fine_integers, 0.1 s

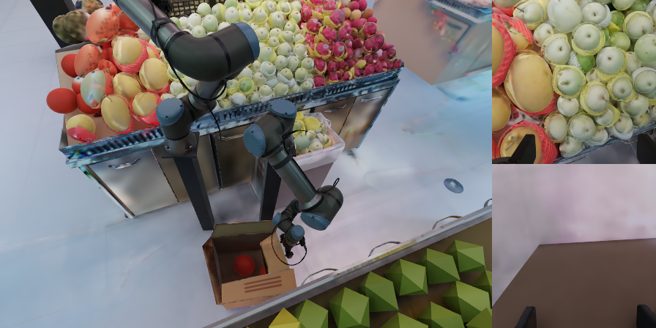R -298 -327 324, -3 12 -99, -97 -24 0, 87. L 367 296 1469, 47 1 -88, 1 -100 0, 88. Camera -745 -70 1891, 59 -1 -80, -1 -100 0
-29823,-32725,32375,-24061,18937,1491,8695,36738,29586,146854,-30422,-211,-7636,8754

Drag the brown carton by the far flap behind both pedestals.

-30467,-33055,32369,-24145,18887,1485,8760,36739,29586,146854,-30422,-210,-7636,8760
